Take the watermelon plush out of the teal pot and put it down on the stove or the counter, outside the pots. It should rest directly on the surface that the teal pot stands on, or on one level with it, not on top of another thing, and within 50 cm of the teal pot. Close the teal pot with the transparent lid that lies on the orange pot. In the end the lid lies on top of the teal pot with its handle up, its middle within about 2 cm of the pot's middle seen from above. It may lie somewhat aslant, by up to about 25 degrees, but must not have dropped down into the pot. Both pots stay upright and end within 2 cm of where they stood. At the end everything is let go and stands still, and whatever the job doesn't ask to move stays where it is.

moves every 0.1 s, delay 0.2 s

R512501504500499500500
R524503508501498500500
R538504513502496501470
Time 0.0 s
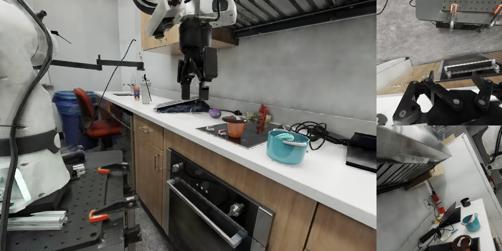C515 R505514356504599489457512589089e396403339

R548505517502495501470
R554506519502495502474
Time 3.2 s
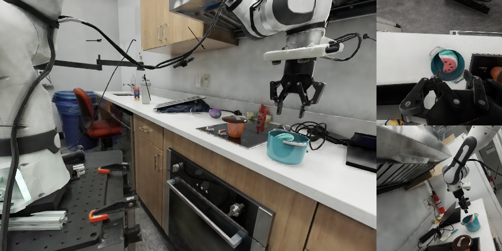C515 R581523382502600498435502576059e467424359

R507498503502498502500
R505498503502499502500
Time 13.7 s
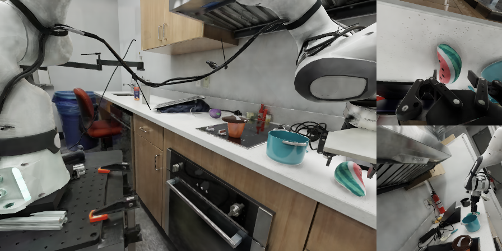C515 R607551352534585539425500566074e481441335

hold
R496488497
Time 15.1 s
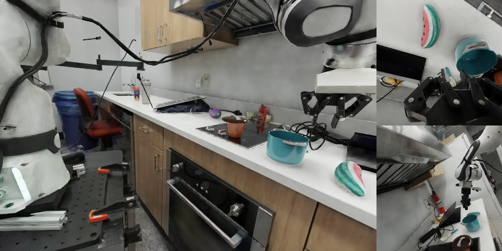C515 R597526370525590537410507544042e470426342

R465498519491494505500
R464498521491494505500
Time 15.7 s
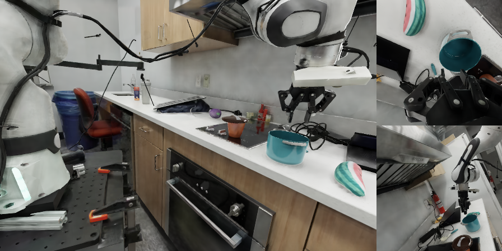C515 R587527386517594530404508528042e467423348

R464498520490493505500
R462498524489491505500
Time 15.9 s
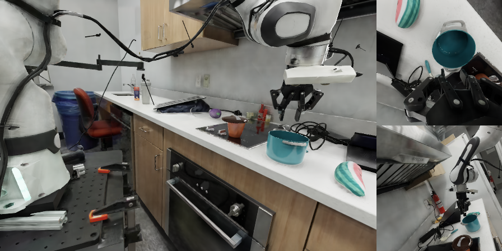C515 R584527391515595529403508523042e466422350

R467498517491494504500
R467498519490494504500
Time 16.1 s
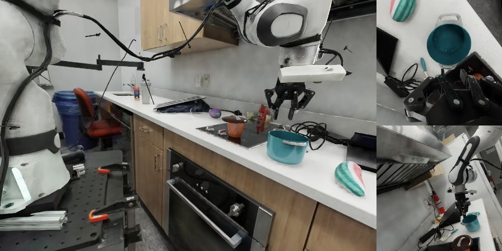C515 R581527396512596526402508517042e465421352

R465498519489493504500
R463498524488491504500
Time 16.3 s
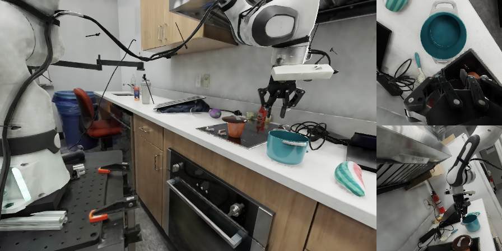C515 R578527401511596524401508513042e464421354

R469497517490494504500
R469497518490494504500
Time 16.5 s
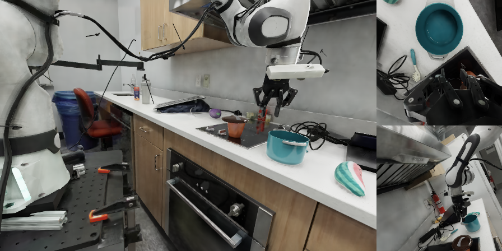C515 R574528406508597521400507507042e464421356

R468497518490493504500
R467497523489492503500
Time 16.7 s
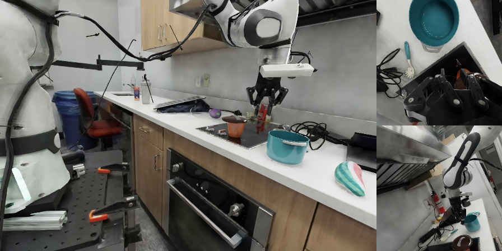C515 R571528411507598518400506502042e463420358

R473496516490494503500
R474496517490494502500
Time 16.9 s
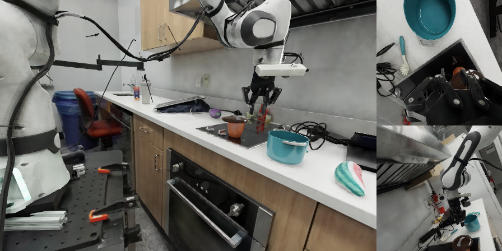C515 R567528415505599516400505496042e462420360

R476495515490495502500
R478495515490495502500
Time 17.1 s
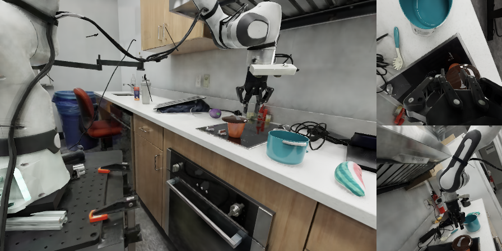C515 R563528420503599513401505491042e462420362

R480495513491496502500
R484496508492497502500
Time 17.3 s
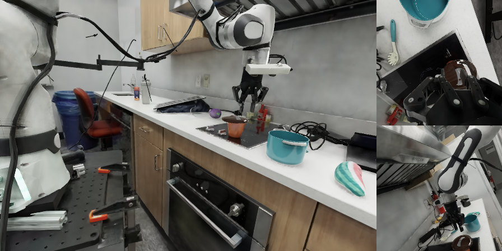C515 R560528424502599510401504487042e461420363

R488497504492498502500
R490498501492499502500
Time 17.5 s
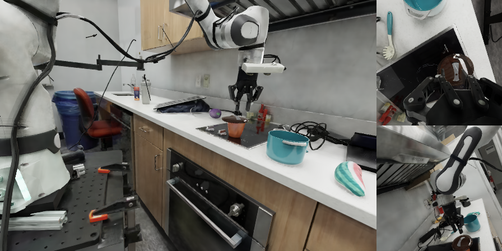C515 R558528428502600509401503483042e461420364

R492499501493500501500
R493500501493500501500
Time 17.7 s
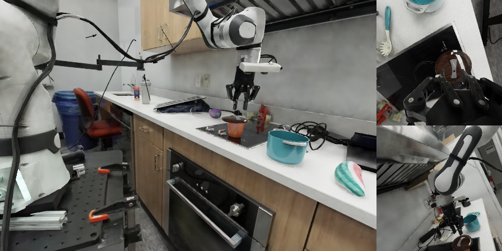C515 R556527429501600507402502481042e460420365

R494500501493500501500
R494500500494500501500
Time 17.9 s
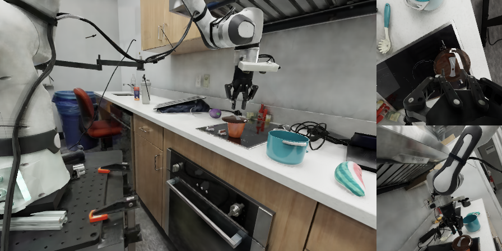C515 R555527431501600506402502479042e460420366

R494500500494500501500
R495500498494501501500
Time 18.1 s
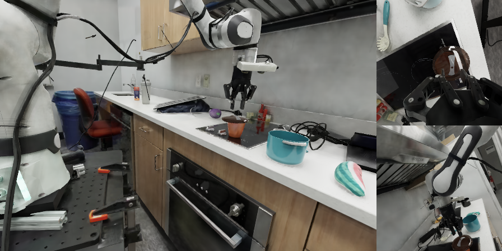C515 R554527432500600505403502478042e460421367

R497500496494502501500
R499499494495502501500
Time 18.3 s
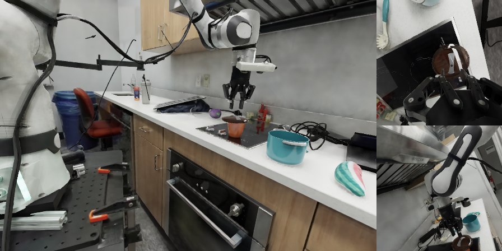C515 R554527433500600505403501477042e460421367

R499499492495503501500
R499499492495503500500
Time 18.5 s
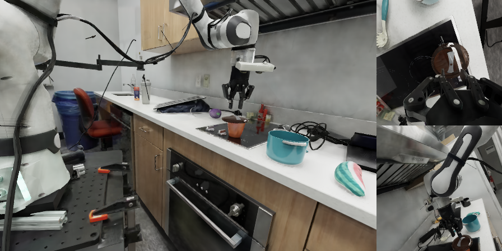C515 R553527434500600504403501476042e460421367

R499500492495503500500
R499500493496502500500
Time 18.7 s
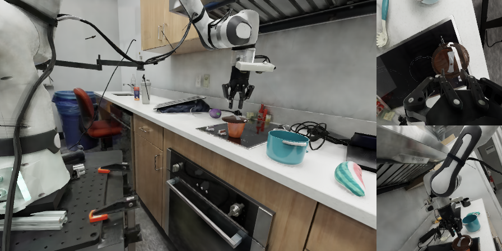C515 R554527433500600504403501477042e460421367

R499500496497502500500
R500500498
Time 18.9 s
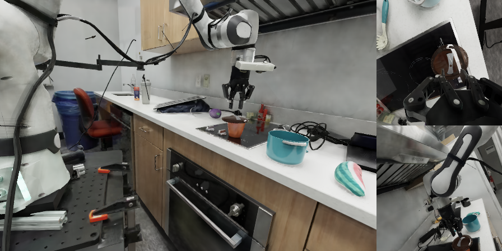C515 R553527432500600501403500478042e460421367

hold
hold
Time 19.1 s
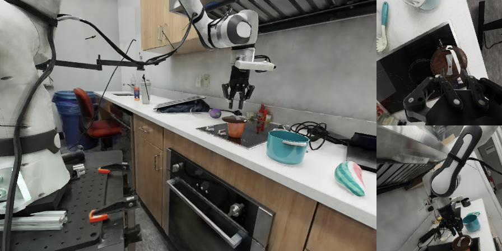C515 R553527432500600500402500479042e460421368

hold
hold
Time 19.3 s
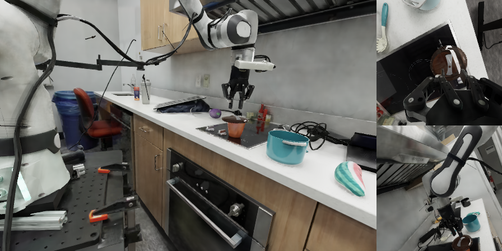C515 R553527432500600500402500479042e460421368

hold
hold
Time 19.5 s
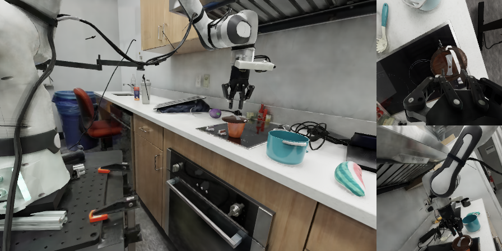C515 R553527432500600500402500479042e460421368

hold
hold
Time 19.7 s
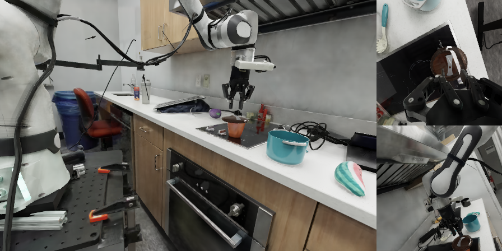C515 R553527432500600499402500479042e460421368

R501506499500496500500
R502511499500493500500
R502511499501493500500
R502513499501494500500
R503512500501495500500
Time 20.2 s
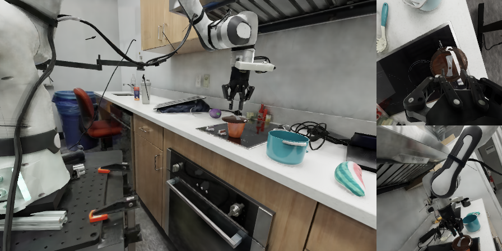C515 R553529431499600499403499477042e461422368

R504511500502495499500
R504511501502496499500
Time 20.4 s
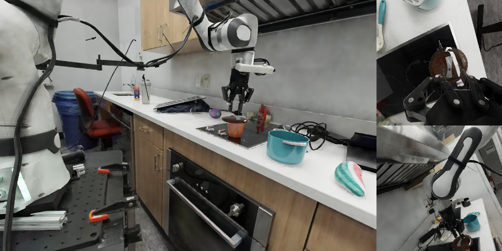C515 R553530431498600498403498476042e461422368

R505511501502496498500
R505511500502496498500
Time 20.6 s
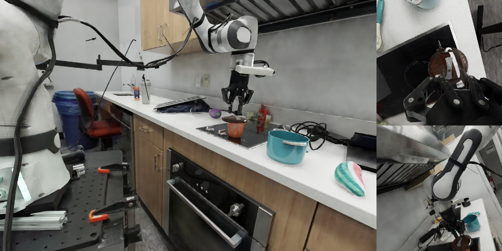C515 R553532431498600498403498474042e462423368

R504508500502496498500
R503506500502497498500
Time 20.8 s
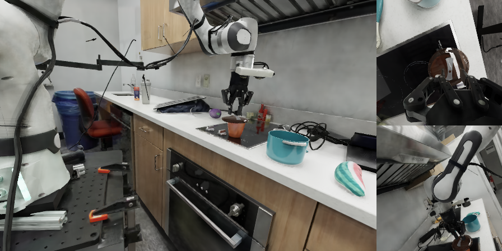C515 R553534431498600498404498474042e463423369

R503503500502497498500
R503502500502497498500
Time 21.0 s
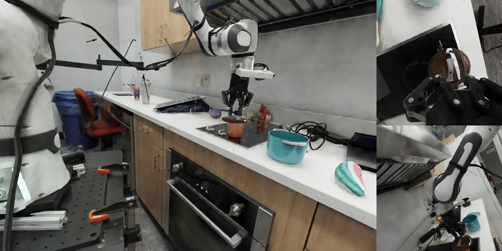C515 R553535431498600498404498473042e463424369

R503501500502498498500
R502501500502498498500
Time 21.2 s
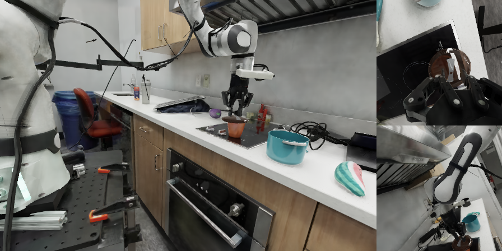C515 R553535431498600498404498473042e463424369

R501501500502498499500
R499502499
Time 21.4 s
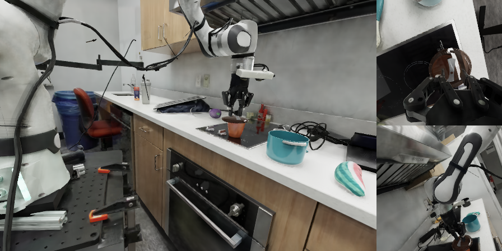C515 R554535431499600499404499472042e463424369

R499501498
R498500499
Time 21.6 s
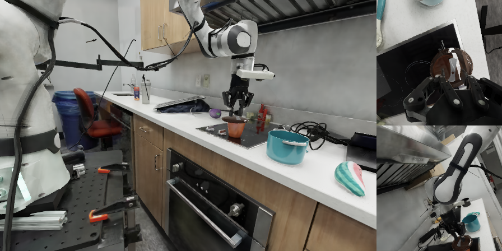C515 R554535431500600499404500471042e463424369

R498498500
R497498501
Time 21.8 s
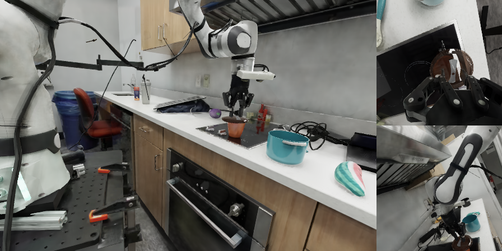C515 R554536431500600499404500471042e463424368

R497497502
R497498501
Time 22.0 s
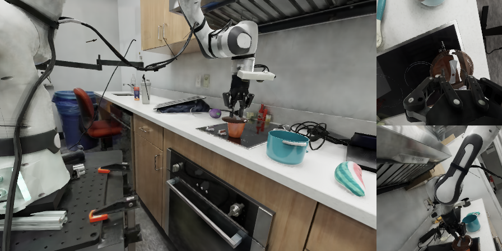C515 R554536431500600499404500471042e463424368

R498498500
R498498500
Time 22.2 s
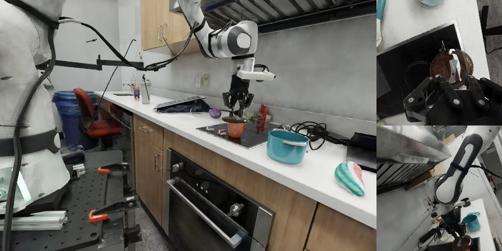C515 R554536431500600500404500471042e463424368

R499498500
R499499500
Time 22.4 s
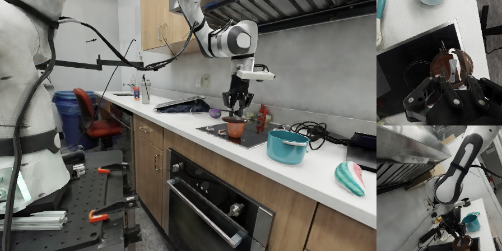C515 R554535431500600500404500471042e463424368

hold
hold
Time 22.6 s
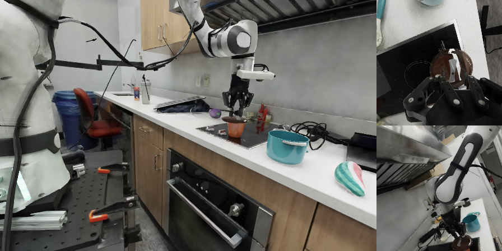C515 R554535431500600500404500471042e463423368

R499500500500500500460
R499500500500500500460
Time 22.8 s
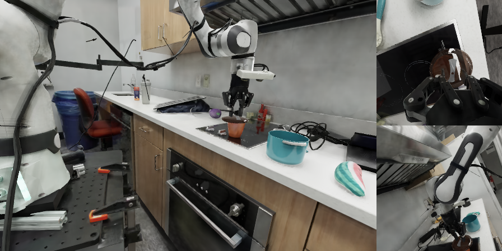C515 R554535431500600500404500471042e463423368

R500500500500500500462
R500500500500500500472
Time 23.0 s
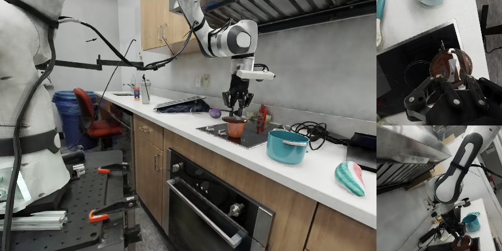C515 R554535431500600500404500471034e463423368

R500500500500500500481
R500500500500500500488
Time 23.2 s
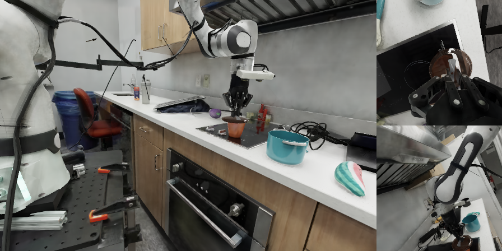C515 R554535431500600500404500471016e463423368

R498494499500500500489
R496489498500500500489
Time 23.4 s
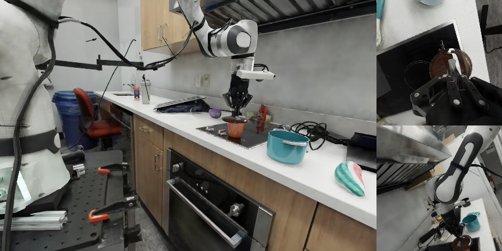C515 R554535431500600500404500471012e463423368

R497485495
R498482492
R504482484
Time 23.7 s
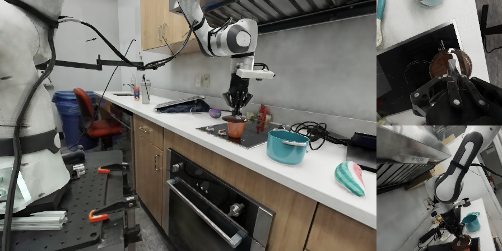C515 R554533431500600500404500471012e462422368

R509483478
R510486477
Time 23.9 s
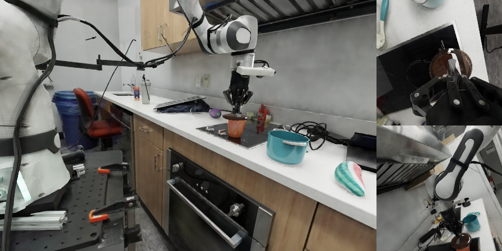C515 R554531430501600501404501471012e461421367

R510489478
R509491482
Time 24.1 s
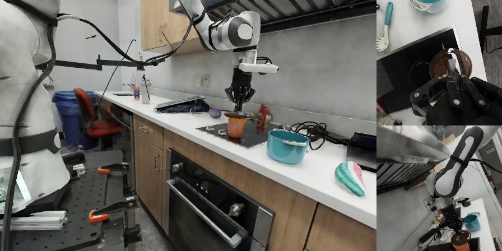C515 R556529427501600501404501471012e461421366

R507492486
R506493489
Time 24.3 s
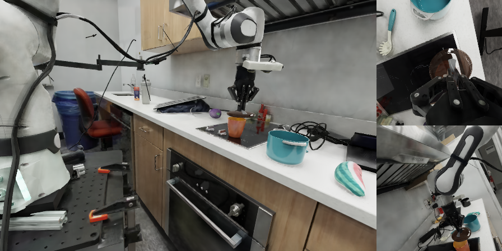C515 R558527423501600501404501472012e460420364

R506493490
R506494491
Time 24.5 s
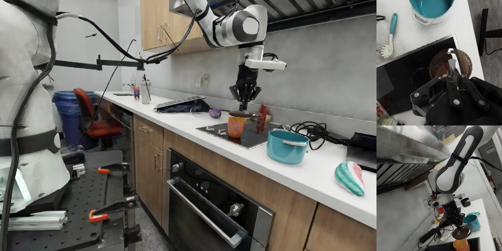C515 R558526421501600501404501471012e460420364

R506494491
R506494491
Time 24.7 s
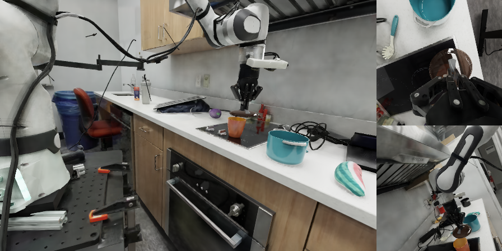C515 R559526420501600501404501471012e460420363

R506494493
R505495495
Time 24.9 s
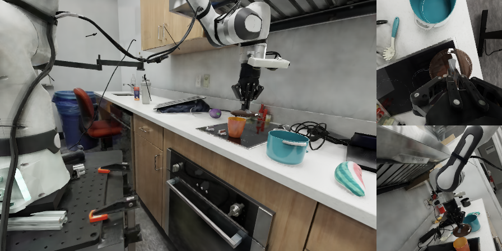C515 R560525419501600501404501471012e460419363

R504496497
R503497498
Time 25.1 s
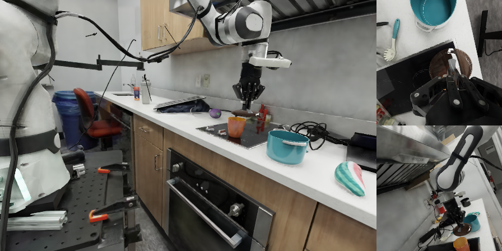C515 R560525418501600501404501471012e460419362

R502497498
R503498499
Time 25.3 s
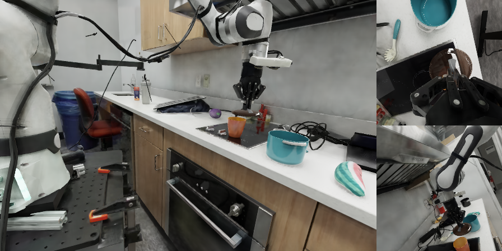C515 R560525418501600501404501471012e460419362

R503499500
R502501502
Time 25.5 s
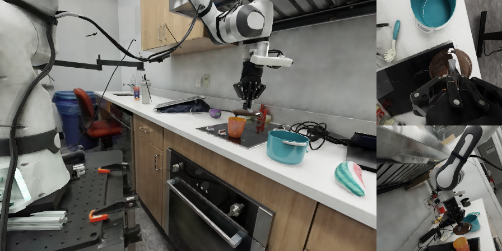C515 R560524417500600500404500471012e460419362

R502503503
R501504503
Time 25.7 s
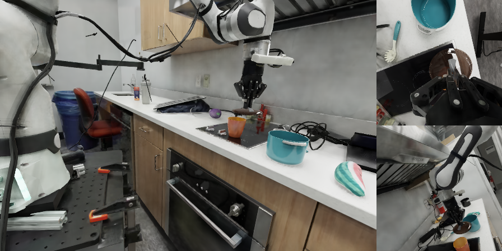C515 R560523417500600500404500471012e460419362

R501503502
R501502501
